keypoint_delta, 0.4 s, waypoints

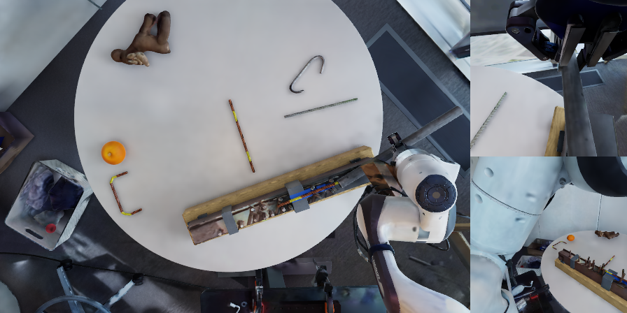R 445 953 -101, 24 96 15, 55 -1 -83, 27. Camera 1100, -1 99 -13, 100 1 0

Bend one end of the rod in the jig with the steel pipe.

R451503568480499492465500553
